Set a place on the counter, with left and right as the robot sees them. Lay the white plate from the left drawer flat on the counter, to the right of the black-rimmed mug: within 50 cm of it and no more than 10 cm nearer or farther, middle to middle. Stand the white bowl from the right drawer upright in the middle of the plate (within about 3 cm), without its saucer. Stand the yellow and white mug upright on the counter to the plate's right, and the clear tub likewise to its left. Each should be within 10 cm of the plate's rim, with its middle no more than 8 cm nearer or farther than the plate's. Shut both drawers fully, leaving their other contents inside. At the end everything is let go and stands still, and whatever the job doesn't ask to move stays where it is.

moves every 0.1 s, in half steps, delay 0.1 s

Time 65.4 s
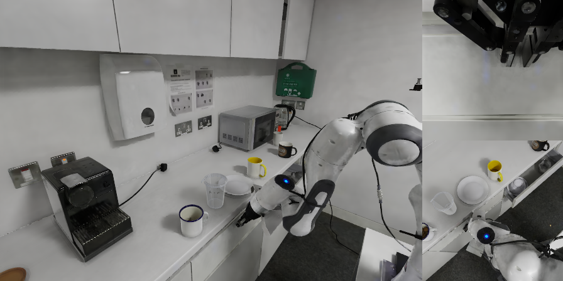C521 R533674439461586533435499424018e615540376

R462494531
R462494531
R462494531
R462494531
R462494531
R483490524
R506486515
R535482511
R564476506502500500500
R589474498
R580480487
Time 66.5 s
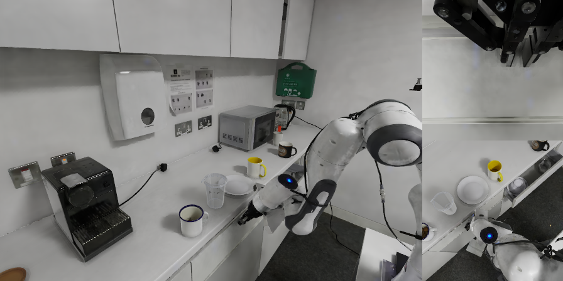C521 R537672441460585535435500424018e616539376

R579476496493498493500
R577472512487498488500
R582468533486498486500
R572466534487498488500
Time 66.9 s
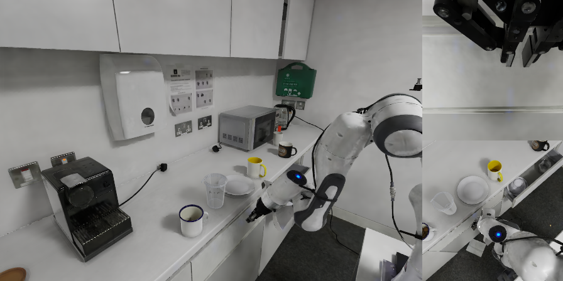C521 R547671443462586533434500425018e622535379

R570462538490498487500
R552472517493498489500
R552476517492498487500
R541484508493496489500
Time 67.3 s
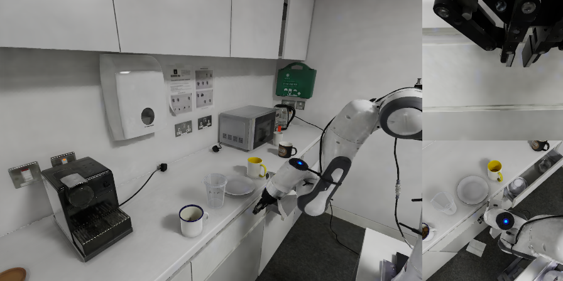C521 R555666451466589529434499425018e634530389

R554482521492496487500
R549482523493498489500
R560478536492500487500
R565474543490500485500
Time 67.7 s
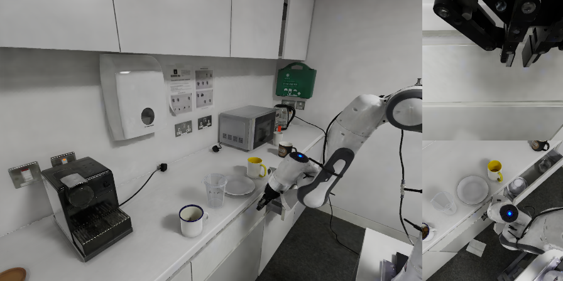C521 R560664455469591526435499424018e642528393

R570470550486500482500
R557472540490500487500
R555474544490498487500
R556478546490498487500
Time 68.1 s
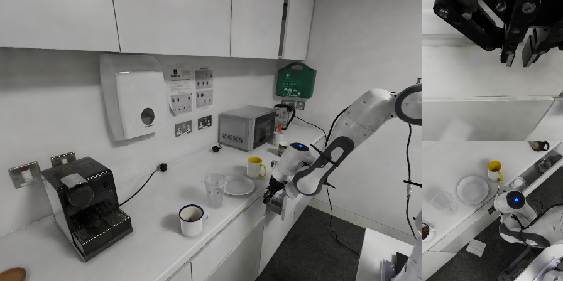C521 R570661464475594522434500425018e650526395

R562478553490498487500
R549480545491500491500
R548484547491500491500
R550486549491500491500
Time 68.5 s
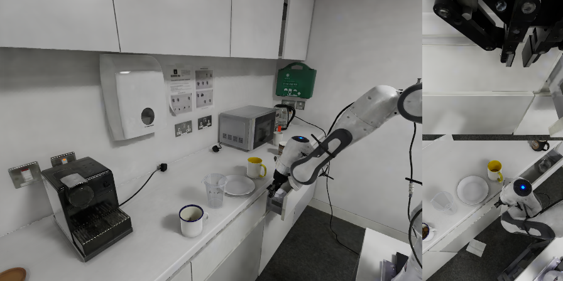C521 R578659472479596518435500424018e654526396

R557488558491500491500
R544490548493500493500
R545496552493500495500
R547502557491500495500
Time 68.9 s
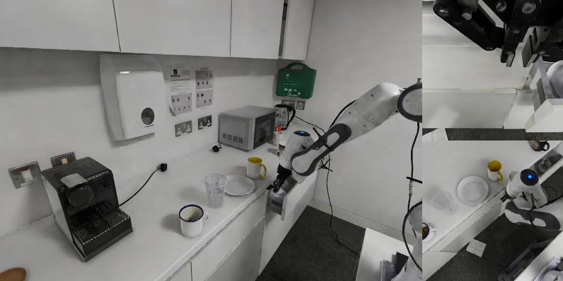C521 R587657480483597517435502424018e656526397

R554506566491500495500
R543508556492500497500
R544510560492500497500
R546512561490500497500
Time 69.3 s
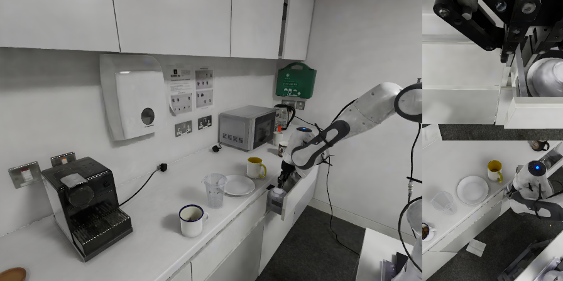C521 R595656489485598515435502424018e658527400

R551510569490500497500
R541510558492500497500
R542510562492502497500
R544512562490500497500
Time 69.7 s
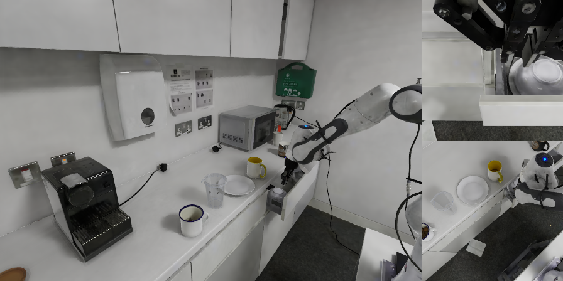C521 R603657498487598514435502424018e660529405

R551512571490500497500
R542512560492500497500
R539534556492500499500
R534556549492500499500
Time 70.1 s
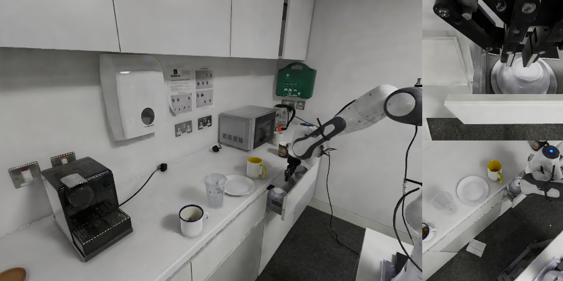C521 R610657506489599512435502424018e662532410

R536574549492500497500
R527588540494500497500
R516598532
R512580518
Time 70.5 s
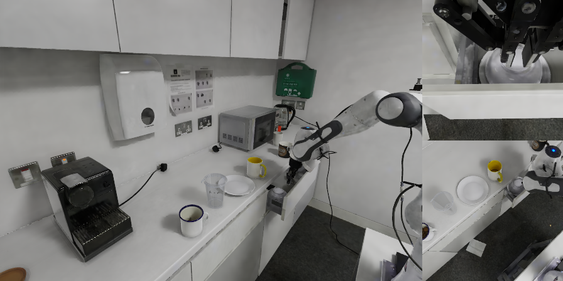C521 R616666511489599509434499425018e663536416

R511562506
R517534496
R523512491
R531502482
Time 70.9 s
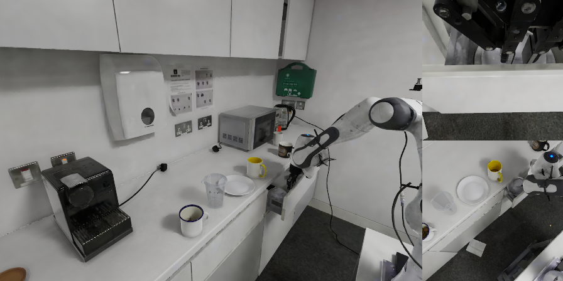C521 R617675512488599508434498425018e663541421

R540498471
R559496451499500494500
R575494433493500489500
R594494416488500484500
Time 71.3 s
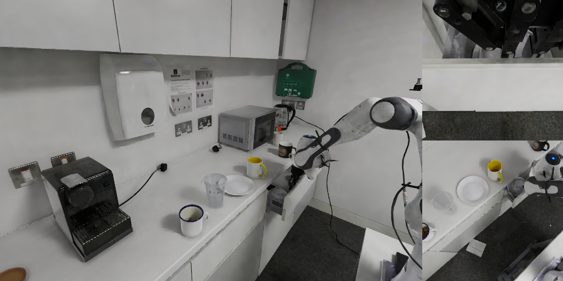C521 R620676510488599509435499424018e664540420

R605494405485500480500
R596494414486500482500
R592492417486500482500
R589492421488500482500
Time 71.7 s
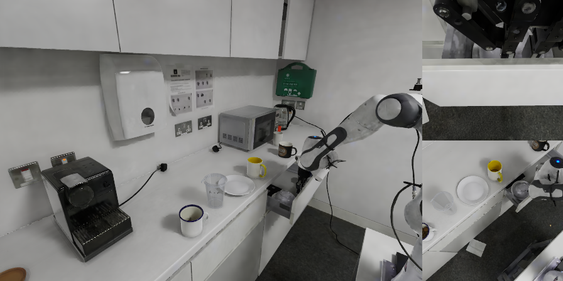C521 R629676502493600505435499424018e665536416

R566494442490500487511
R547494462491500489511
R514496498495500491532
R489498525497498492524
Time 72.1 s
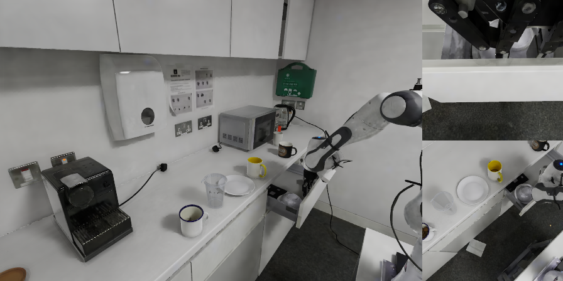C521 R636676497497600501434499425030e666534414

R474500541497498494523
R475504539497500494514
R474512541497502494530
R479516540497504494524
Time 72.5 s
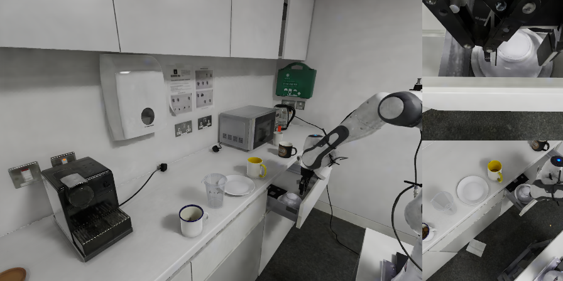C521 R632675501498600501436499423055e665535415

R481516538497504494521
R483516534497504496512
R488514529497504496500
R491512525497504494500
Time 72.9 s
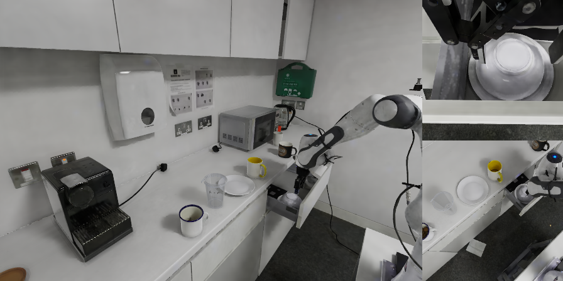C521 R628675505498600501436499423078e663538418

R493512523497504494500
R491510521497504494500
R491510521497504494500
R496510518497504494500
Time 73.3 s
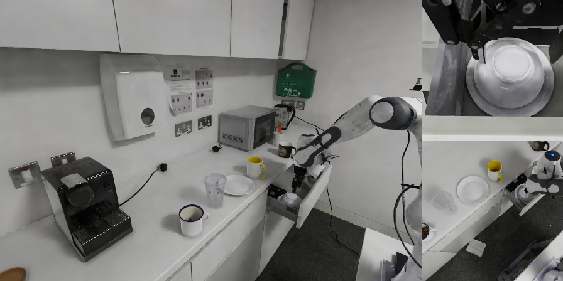C521 R626676508497600501436499423078e662540420

R500510514497504494500
R505510509497504494500
R507508507497504494500
R507508505497504494500
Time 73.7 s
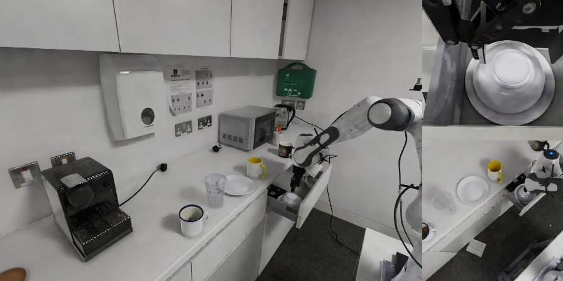C521 R625676509497600501436499423078e662541421

R508506503497504494500
R506506503499504496500
R502506502
hold
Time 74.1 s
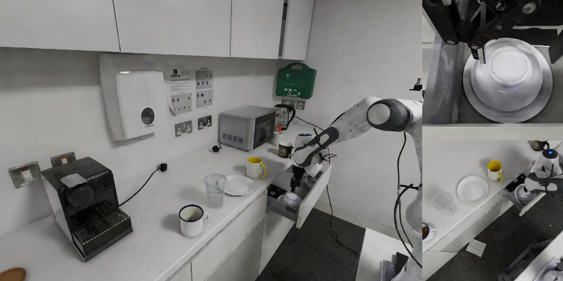C521 R626677510499600500435499424078e662542422

hold
hold
hold
hold
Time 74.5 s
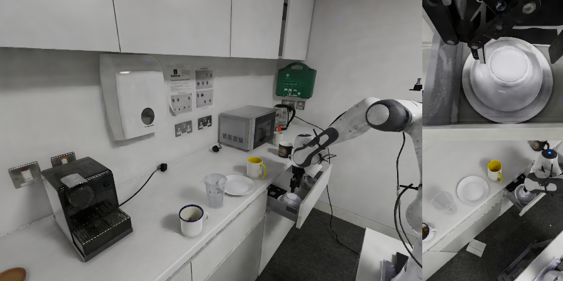C521 R626678510500600499434500425078e662542423

R494518501
R488536502
R486538502
R487544504
R491542509
R492538511
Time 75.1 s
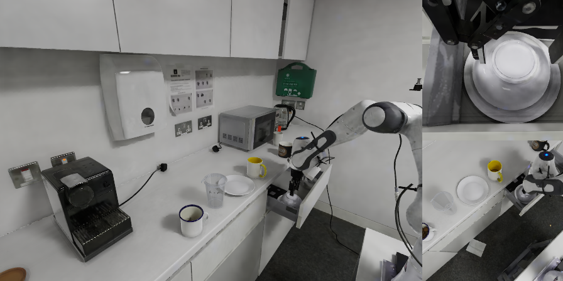C521 R625682509501600498435499424078e660545424

R494534511
R494528511
R495524509
R493522509
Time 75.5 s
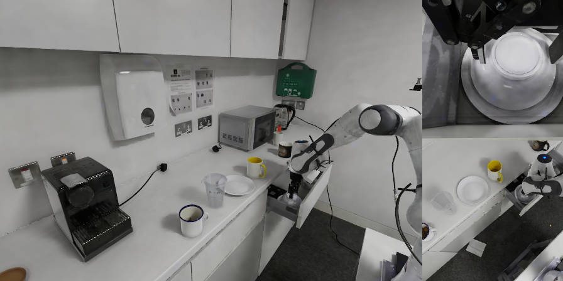C521 R624687509501600498434499424078e660548427

R493522509
R493520509
R495514509
R495508509
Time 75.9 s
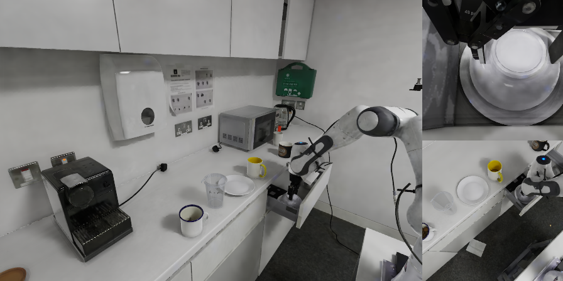C521 R624690509501600498435499424078e659549428

R495504507
R495502507
R497502506
hold
